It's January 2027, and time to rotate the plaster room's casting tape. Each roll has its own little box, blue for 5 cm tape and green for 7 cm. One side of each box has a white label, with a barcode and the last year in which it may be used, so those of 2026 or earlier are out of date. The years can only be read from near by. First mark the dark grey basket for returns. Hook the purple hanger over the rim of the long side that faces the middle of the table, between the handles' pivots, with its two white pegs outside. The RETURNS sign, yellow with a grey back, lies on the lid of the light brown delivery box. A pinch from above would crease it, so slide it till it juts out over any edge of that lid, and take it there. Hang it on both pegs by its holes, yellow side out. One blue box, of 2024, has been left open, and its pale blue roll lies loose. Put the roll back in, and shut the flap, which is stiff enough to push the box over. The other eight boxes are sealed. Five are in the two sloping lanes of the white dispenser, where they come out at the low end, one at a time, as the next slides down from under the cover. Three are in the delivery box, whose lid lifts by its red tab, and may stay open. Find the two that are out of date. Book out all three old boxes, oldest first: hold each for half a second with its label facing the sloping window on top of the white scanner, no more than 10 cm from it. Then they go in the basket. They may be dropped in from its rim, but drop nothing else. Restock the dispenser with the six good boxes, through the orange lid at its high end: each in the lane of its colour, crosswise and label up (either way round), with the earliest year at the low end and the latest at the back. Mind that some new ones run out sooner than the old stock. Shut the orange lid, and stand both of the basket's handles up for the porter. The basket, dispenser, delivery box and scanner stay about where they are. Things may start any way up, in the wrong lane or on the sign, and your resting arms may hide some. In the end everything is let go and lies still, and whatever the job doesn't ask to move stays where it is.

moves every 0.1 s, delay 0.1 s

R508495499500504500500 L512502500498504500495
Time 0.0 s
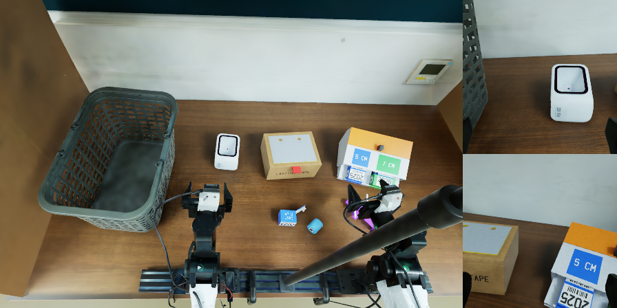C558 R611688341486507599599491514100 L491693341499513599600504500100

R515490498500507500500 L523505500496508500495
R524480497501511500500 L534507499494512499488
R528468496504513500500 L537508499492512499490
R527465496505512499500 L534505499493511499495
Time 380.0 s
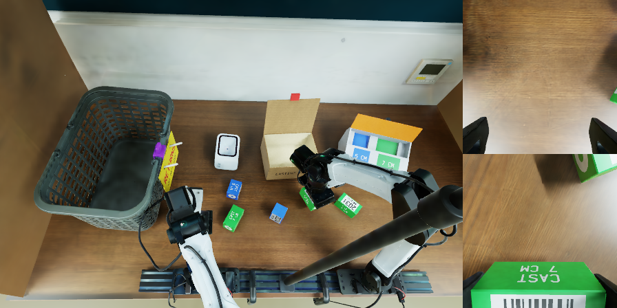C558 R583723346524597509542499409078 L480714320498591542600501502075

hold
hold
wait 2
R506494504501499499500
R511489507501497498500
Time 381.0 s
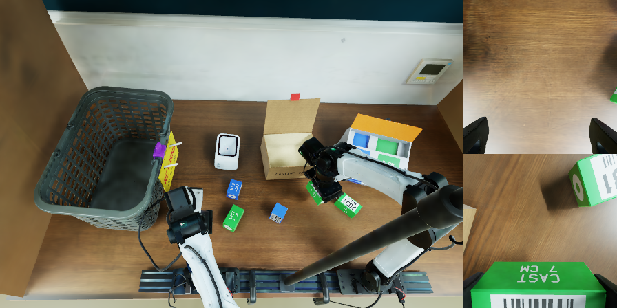C558 R589716350524596512545500410078 L480714320498591542600501502075

R546472529502477493500
R542477525501477493500
R537482523500477493500
R524489517500482495500
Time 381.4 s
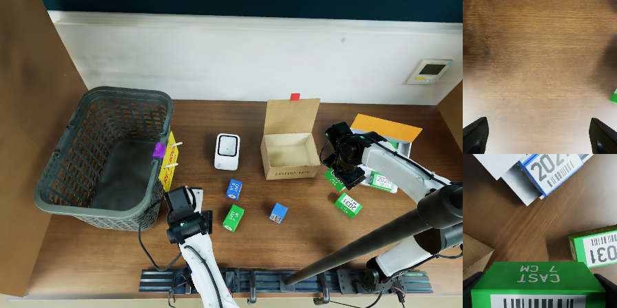C558 R603707357525595519556501417078 L480714320498591542600501502075

R524490519502482495500
R527489522502482496500
R533488524503482496500
R534489526503480496500
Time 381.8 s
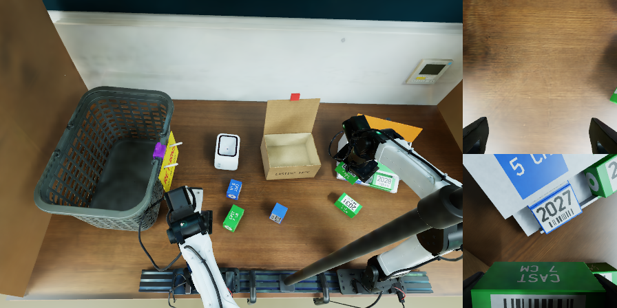C558 R614703363526593525569500427078 L480714320498591542600501502075

R532490526504479497500
R530491525504479497500
R531493524504479497500
R531493525505479497500
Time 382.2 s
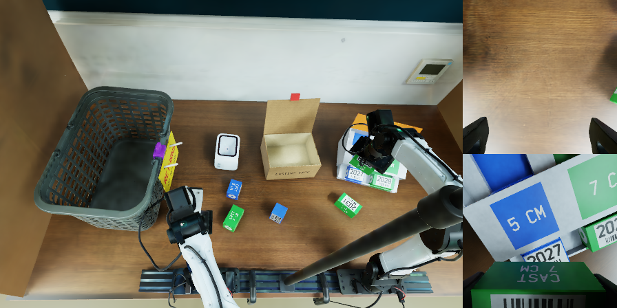C558 R626700371525591533578501437078 L480714320498591542600501502075

R530494525505479497500
R530497525506479496500
R530501526506479496500
R530506524505480496500
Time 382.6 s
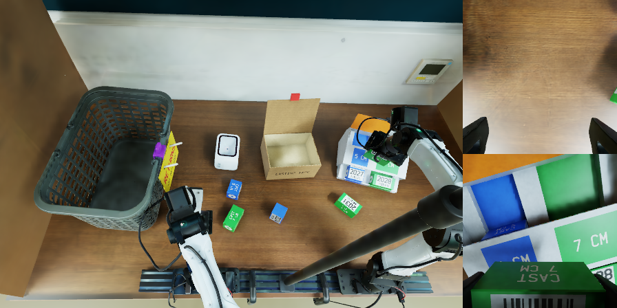C558 R639697378523586545586503449078 L480714320498591542600501502075

R526513520503482496500
R521517518502483497500
R516519515501485498500
R512520512500487499500
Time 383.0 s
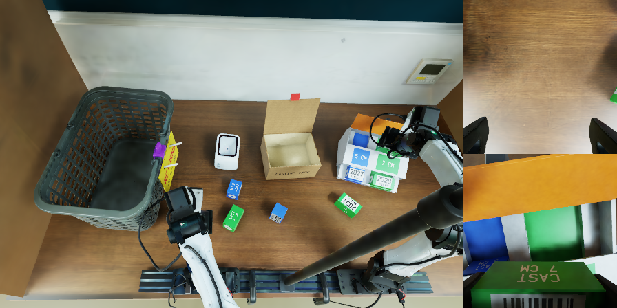C558 R650695384523581554592501460078 L480714320498591542600501502075

R508521509499489500500
R506521508499490501500
R505521507499491501500
R504521506499492501500
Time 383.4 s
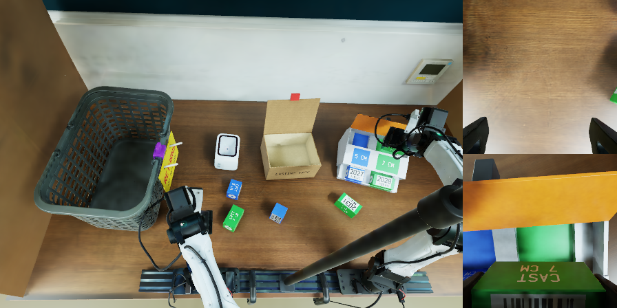C558 R654695386521579558594499466078 L480714320498591542600501502075

R504521506499493501500
R504522505498493502500
R504523505498493502500
R502522504498494502500
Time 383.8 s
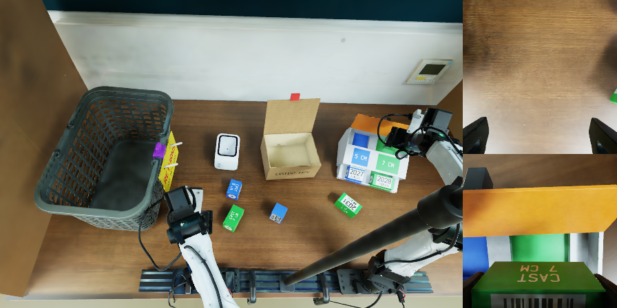C558 R657696387520577560595499469078 L480714320498591542600501502075

R499519504499495502500
R498518503498495502500
R497519502498496502500
R498519502498496503500
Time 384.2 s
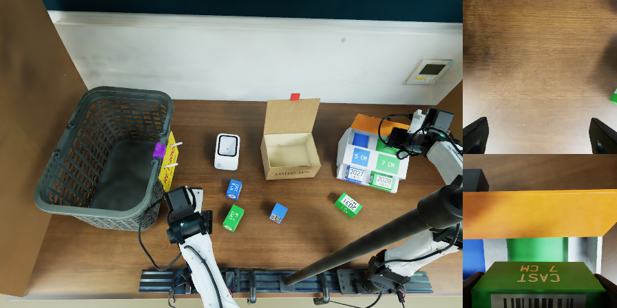C558 R658696388520577561596499471078 L480714320498591542600501502075

R498519501497496503500
R497518499497497503500
R497513499498498502500
R498506500
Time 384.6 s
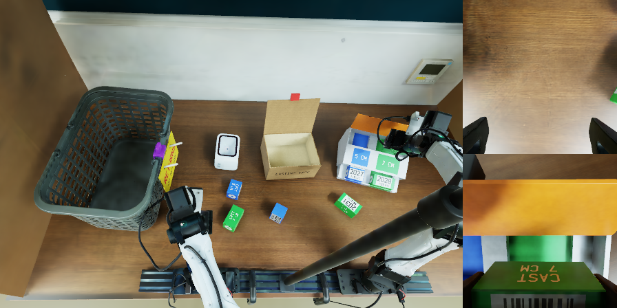C558 R658700388517578560596500473078 L480714320498591542600501502075

hold
hold
hold
hold
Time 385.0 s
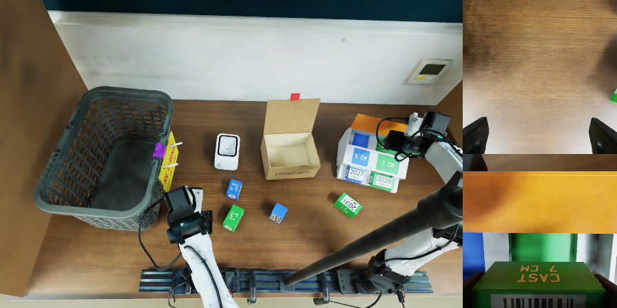C558 R657701388515579560597501474078 L480714320498591542600501502075

R503503505499502495490
R505505510497503491490
R506511512496505487490
R507511515496506484490
R507514515497506485490
